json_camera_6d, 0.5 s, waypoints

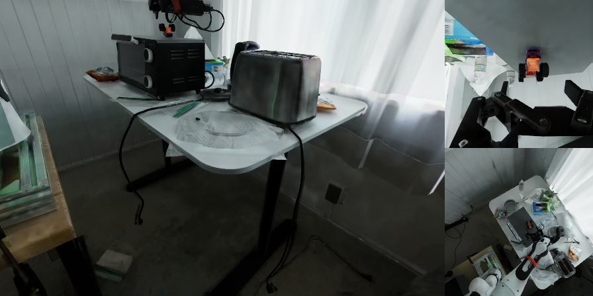R -205 -498 826, -35 15 92, -91 17 -38, 87. Camera 243, 3 -88 -48
{"arm": {"position": [-0.205, -0.498, 0.826], "rotation": [0.217, 0.973, -0.075, -0.910, 0.174, -0.375], "gripper": 0.087}}

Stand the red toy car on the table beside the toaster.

{"arm": {"position": [-0.227, -0.492, 0.877], "rotation": [0.152, 0.984, 0.098, -0.911, 0.177, -0.372], "gripper": 0.088}}
